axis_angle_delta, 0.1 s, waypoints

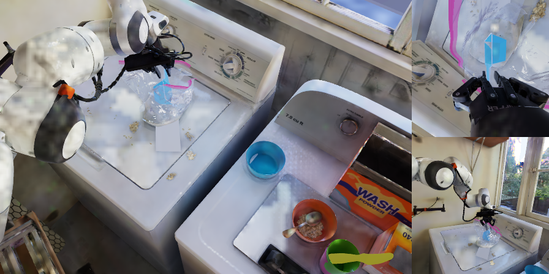R 664 395 90, 24 -7 -97, -81 54 -24, 31. Camera 293 -334 934, 33 43 -84, 80 -60 0

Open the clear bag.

position: 0.8 0.2 -0.9; rotation: 0.57 -0.80 0.20 1.6; gripper: 3.1
